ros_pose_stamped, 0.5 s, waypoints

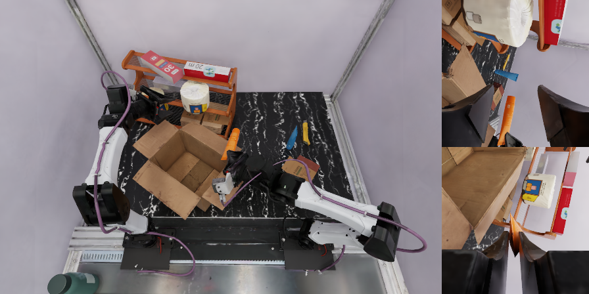R 237 -6 258, 57 73 -38, 33 22 92, 10. L 419 217 313, 74 -53 -42, 30 -31 90, 60. Camera -159 2 975, 51 3 -86, 1 -100 -2
right_pose: {position: {x: 0.2365, y: -0.0061, z: 0.2581}, orientation: {x: 0.319, y: 0.768, z: 0.535, w: 0.150}}
right_gripper: {position: 0.0103}
left_pose: {position: {x: 0.4187, y: 0.2165, z: 0.3132}, orientation: {x: 0.764, y: 0.356, z: 0.265, w: 0.468}}
left_gripper: {position: 0.0602}

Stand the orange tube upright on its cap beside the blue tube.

right_pose: {position: {x: 0.2569, y: -0.0308, z: 0.2531}, orientation: {x: 0.428, y: 0.705, z: 0.555, w: 0.111}}
right_gripper: {position: 0.0000}
left_pose: {position: {x: 0.4983, y: 0.2476, z: 0.3232}, orientation: {x: 0.695, y: 0.350, z: 0.296, w: 0.554}}
left_gripper: {position: 0.0609}
